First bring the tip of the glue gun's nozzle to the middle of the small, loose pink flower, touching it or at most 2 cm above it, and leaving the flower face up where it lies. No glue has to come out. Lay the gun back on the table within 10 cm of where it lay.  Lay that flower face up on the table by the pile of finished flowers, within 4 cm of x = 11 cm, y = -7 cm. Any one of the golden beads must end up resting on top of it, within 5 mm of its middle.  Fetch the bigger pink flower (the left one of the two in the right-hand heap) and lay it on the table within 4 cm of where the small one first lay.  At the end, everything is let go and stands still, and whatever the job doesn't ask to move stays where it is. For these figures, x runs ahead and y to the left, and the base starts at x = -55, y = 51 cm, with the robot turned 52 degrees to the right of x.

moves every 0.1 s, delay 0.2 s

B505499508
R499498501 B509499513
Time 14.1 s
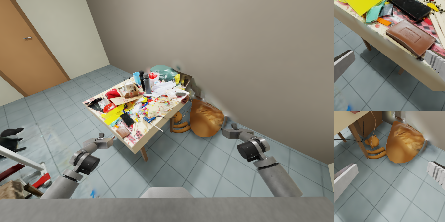C546 R607665366501567575600499499078e613631249 L391680359498565576600500502078e388634237 E500547

R498498501 B514498517
B517498520
B518497521
B518497521
B518496521
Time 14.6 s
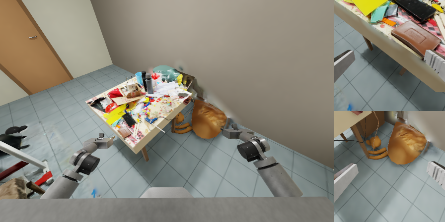C546 R606665368501567575600499500078e613631250 L390680359498565576600500503078e388634238 E500547

B518496522
B518496522
B518496522
B518496521
B518496522
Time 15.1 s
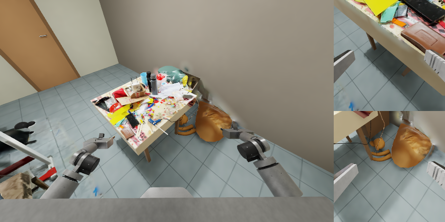C546 R608667368501567575600499500078e615633250 L392682359498565576600500503078e391636238 E500547

B518497522
B518497522
B518497522
B518496521
B518496521
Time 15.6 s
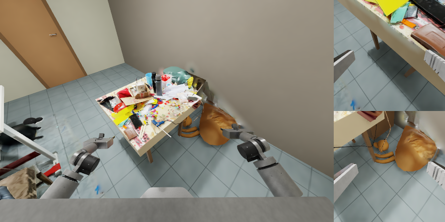C547 R603667367500567575600499500078e610633249 L387682358498565576600500503078e386636237 E500547

B518496521
B518496522
B518497522
B518497522
B517497522
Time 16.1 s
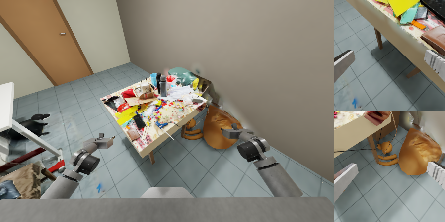C547 R609668366501567575600499500078e616635248 L393683358498565576600500503078e391637236 E500547

B518497522
B518497522
B518497522
B518498522
B518498522
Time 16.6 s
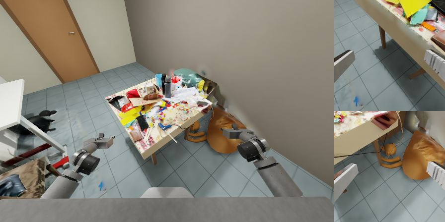C546 R607666369502567575600499499078e613633251 L392681363499565576600500501078e388635241 E500547

B518499521
B518499521
B518499521
B518499522
B519499522
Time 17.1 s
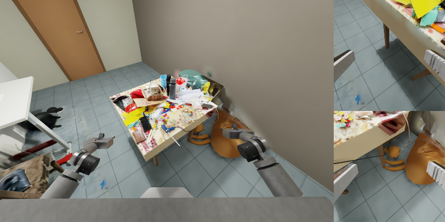C546 R605669364502567575600499499078e610635247 L389684359499565576600500501078e385638237 E500547

B519499522
B519499522
B519499522
B518500522
B518500522
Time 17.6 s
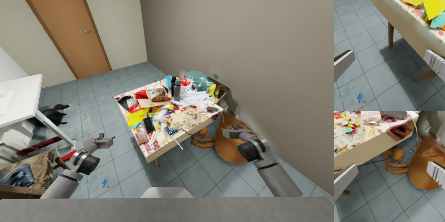C546 R604666366500567575600499501078e612632248 L388681356497565576600500503078e387635234 E500547

B518500522
B519499521
B519499521
B519499522
B519499522
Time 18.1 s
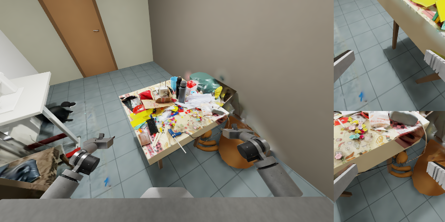C547 R606669366500567575600499500078e613635249 L390684357498565576600500503078e388638235 E500547

B519499522
B519499522
B519499521
B518499521
B518499522
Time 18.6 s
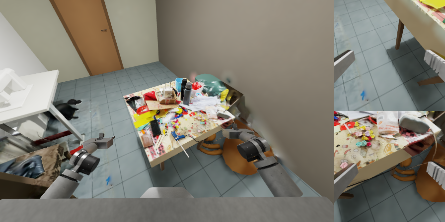C546 R610667370500567575600499501078e618633253 L394682359497565576600500504078e394636238 E500547

B518499522
B519499522
B519499522
B519499522
B519499522
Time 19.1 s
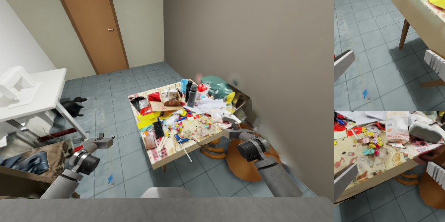C546 R605664368501567575600499500078e612630250 L389679360498565576600500502078e387633238 E500547

B519499522
B519499522
B519499521
B519499521
B519499521
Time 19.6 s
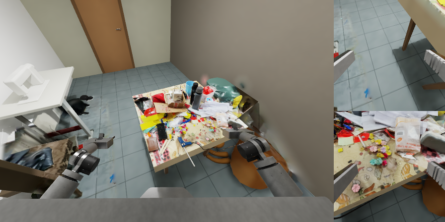C546 R608662370501567575600499500078e614629253 L392677363498565576600500502078e390631241 E500547

B518499522
B518499522
B518499522
B519499522
B519499522
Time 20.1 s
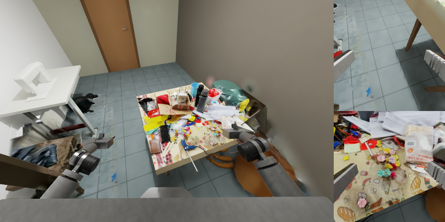C546 R609665366501567575600499500078e616631248 L394680358498565576600500502078e391634236 E500547

B519499522
B519499522
B519499522
B519499522
B519499521
